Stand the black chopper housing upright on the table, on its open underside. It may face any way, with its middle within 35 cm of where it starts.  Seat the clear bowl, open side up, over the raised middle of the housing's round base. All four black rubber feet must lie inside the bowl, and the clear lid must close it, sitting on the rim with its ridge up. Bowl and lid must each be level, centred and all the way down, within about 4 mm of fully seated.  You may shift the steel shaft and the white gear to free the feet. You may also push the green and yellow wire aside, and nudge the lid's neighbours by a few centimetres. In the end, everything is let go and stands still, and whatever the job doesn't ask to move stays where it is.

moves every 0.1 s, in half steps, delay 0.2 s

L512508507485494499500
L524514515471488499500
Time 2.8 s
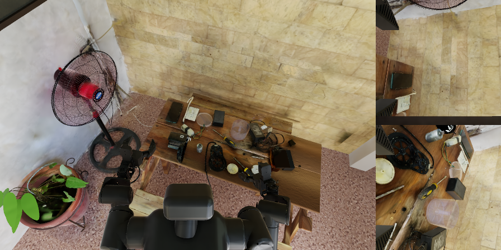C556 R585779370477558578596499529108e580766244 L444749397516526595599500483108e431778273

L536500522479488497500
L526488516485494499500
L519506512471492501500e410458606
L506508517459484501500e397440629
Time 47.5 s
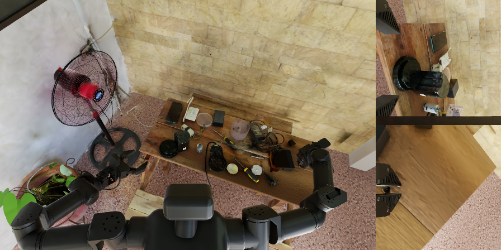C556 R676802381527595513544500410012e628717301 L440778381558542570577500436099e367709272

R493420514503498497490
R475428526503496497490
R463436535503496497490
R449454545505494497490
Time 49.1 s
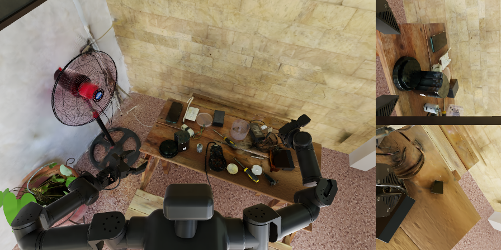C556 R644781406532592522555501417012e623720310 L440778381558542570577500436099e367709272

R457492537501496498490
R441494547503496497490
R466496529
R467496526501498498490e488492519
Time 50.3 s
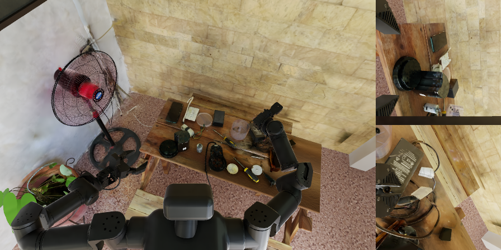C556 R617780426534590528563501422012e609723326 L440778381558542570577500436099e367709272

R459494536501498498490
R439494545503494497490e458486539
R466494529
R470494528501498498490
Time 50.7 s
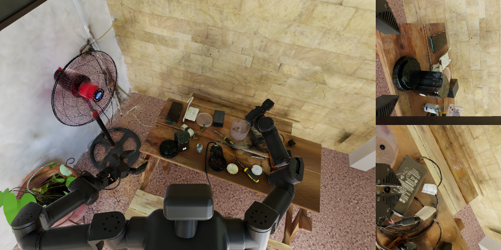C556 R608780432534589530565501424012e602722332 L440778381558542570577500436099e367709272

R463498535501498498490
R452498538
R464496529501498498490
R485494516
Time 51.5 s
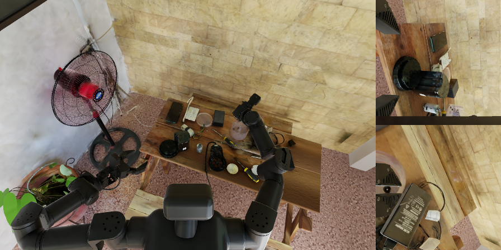C556 R596781442535588533568500427012e591720340 L440778381558542570577500436099e367709272

R494504510500500500490
R496502507
R496502507
R496504507501500498490
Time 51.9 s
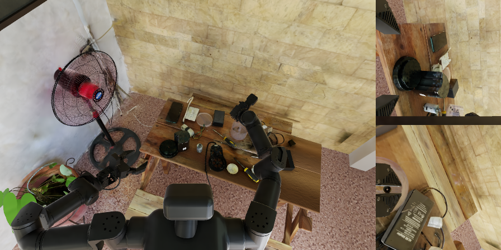C556 R594783443534588533569500427012e588720341 L440778381558542570577500436099e367709272

R496504507
R499502504
hold
R504496501
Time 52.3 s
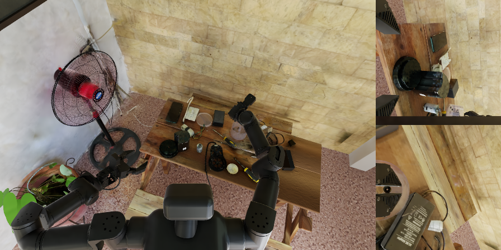C556 R592785444535588533569500428012e586720342 L440778381558542570577500436099e367709272

R504494501
R504494501
R504496501
R504496501
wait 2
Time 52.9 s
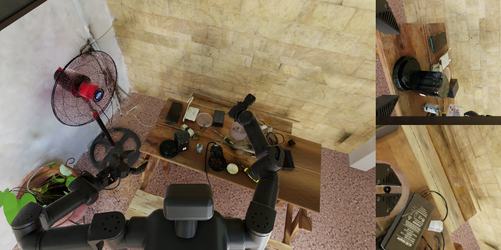C556 R592784444535588533569500428012e585720342 L440778381558542570577500436099e367709272

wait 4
R508528506
R516556515
R510548506
R502536500
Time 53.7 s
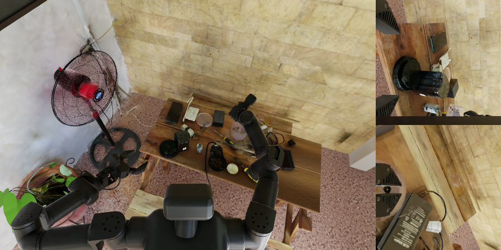C556 R595789446535587534569501427012e584720343 L440778381558542570577500436099e367709272

R497540503
R498540499
R497532495
R498518499500498500514
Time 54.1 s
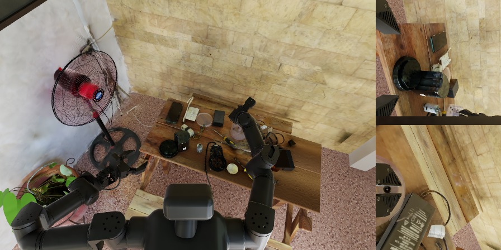C556 R595796447535587533568500427012e579721344 L440778381558542570577500436099e367709272

R496510499500498500506
R498504499
R498504499
R498504499
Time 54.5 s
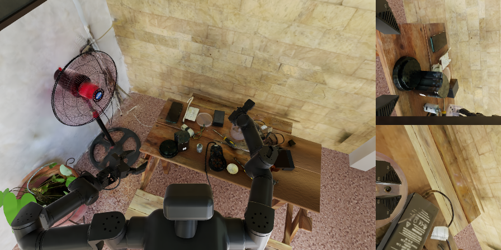C556 R595798446535587534569501427018e578722344 L440778381558542570577500436099e367709272

R498504499
R498470499
R500438500
R499416502499502504508
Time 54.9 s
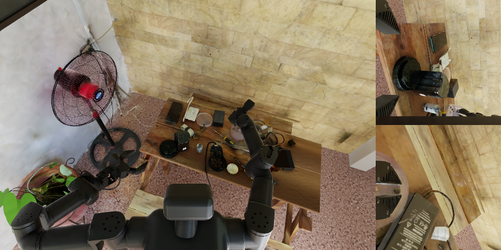C556 R595797446536587533569499427018e580721344 L440778381558542570577500436099e367709272

R500408498499504506508
R506438472495510514507
R513476443488516519500
R515500451490512517500
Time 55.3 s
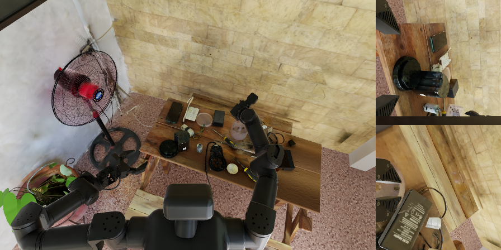C556 R595781443532590529566501425025e586718342 L440778381558542570577500436099e367709272

R513506452492512516500e534524478
R514508437488516519500e538528470
R512510448490514517500
R515512449490514517500
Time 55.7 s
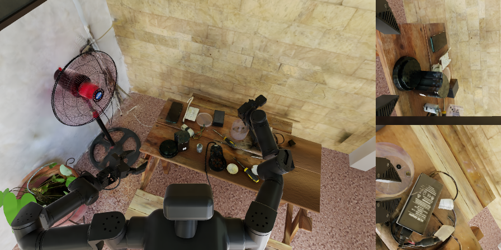C556 R598782431523596518557502418026e594721338 L440778381558542570577500436099e367709272

R512514440488516519500
R518514444489514515500
R519526450491512513500
R516536453491512513500
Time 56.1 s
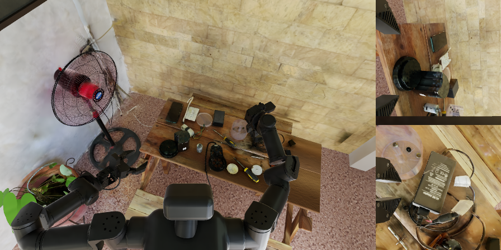C556 R601784420512599508548502412026e601723332 L440778381558542570577500436099e367709272

R516538453491510513500
R508520473496506507500
R504522491e511488495
R498526500e506486501
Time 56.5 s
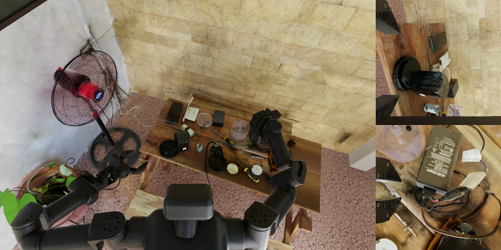C556 R604790412505600502541500409026e606724328 L440778381558542570577500436099e367709272

R506526499
R502520500
R500518500
R500518500
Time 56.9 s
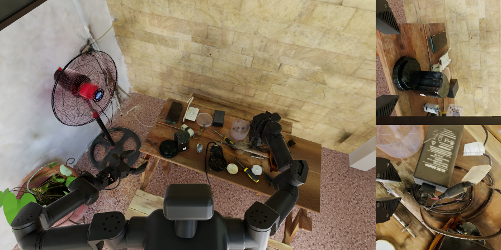C556 R604795412505600503541501409026e607723327 L440778381558542570577500436099e367709272

R500516500e499488504
R498516500e501486506
R506510501
R502508501
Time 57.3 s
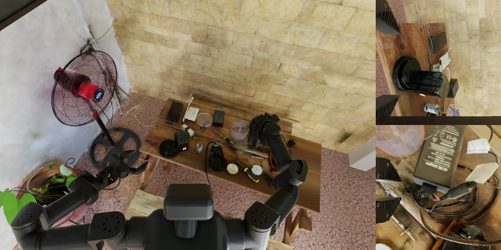C556 R603799411504600502542500409026e607723328 L440778381558542570577500436099e367709272

R500504500
hold
hold
hold
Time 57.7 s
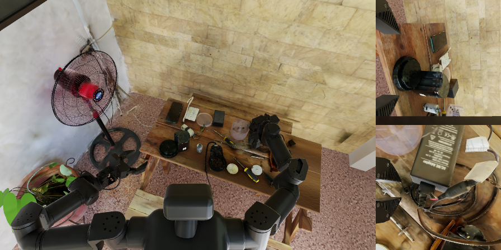C556 R604799412505600503541500409026e607723328 L440778381558542570577500436099e367709272

hold
R500524502
R502548501
R503552495
R503542495
R502528500
R500520500
